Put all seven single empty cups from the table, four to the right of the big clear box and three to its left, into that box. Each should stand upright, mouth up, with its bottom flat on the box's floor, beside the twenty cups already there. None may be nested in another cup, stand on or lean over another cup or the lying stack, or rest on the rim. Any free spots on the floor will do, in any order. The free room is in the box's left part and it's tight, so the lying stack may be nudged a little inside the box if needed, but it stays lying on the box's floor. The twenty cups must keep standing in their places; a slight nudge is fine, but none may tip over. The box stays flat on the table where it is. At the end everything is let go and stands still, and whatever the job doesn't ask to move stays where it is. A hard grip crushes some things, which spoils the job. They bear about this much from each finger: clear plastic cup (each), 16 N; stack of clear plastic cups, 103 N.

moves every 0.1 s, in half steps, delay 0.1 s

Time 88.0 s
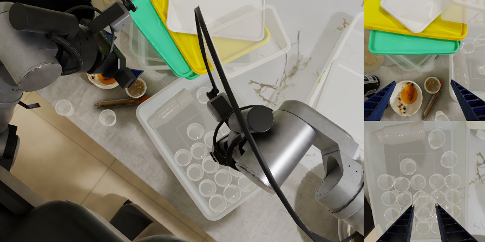C577 R525677279486597522584500554040e577600220 L470665327544582537562502421103e403645270

R458498553500506500500
R456500552
R457504551500506500500
R478502530
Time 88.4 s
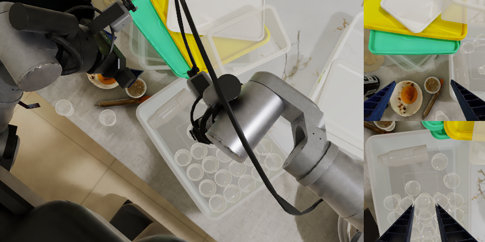C577 R515677290486597522585500552040e567601230 L470665327544582537562502421103e403645270

R485506527
R480512529e465516519
R475512530502502499500e463514520
R486506519
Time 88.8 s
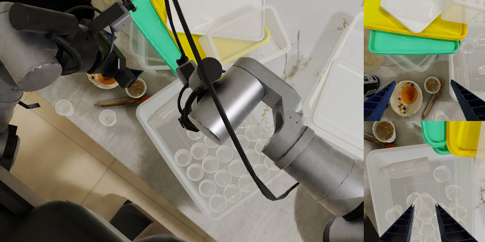C577 R511679296487597522586500551040e560603234 L470665327544582537562502421103e403645270

R492510514
R494516510
R495516507
R497514506500502500500
